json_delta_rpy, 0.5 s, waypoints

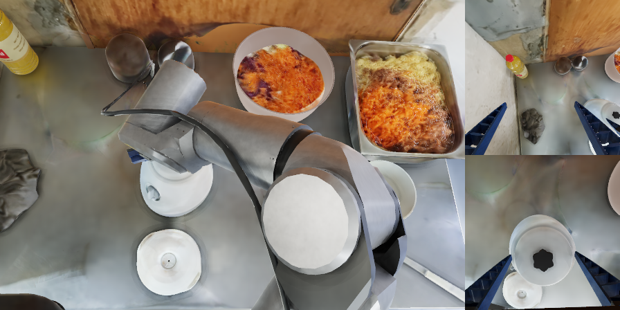R 417 -125 192, 21 7 -98, 33 -95 0, 100. L 537 219 506, 57 -8 -82, -14 -99 0, 101. Camera 156 -211 873, 35 -5 -94, -1 -100 5

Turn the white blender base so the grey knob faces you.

{"right": {"position": {"x": -0.8, "y": -0.2, "z": -10.1}, "rotation": {"roll": 0.1, "pitch": 0.1, "yaw": -0.1}, "grip": 1.00}}
